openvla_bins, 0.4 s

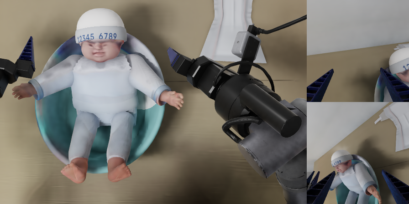R 75 -88 795, -40 -55 74, 76 26 60, 103. L -319 -144 848, 19 -85 49, 98 18 -6, 103. Camera 1032, 0 -23 -97

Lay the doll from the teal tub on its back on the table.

101 140 127 95 101 159 255 128 128 128 128 128 128 255
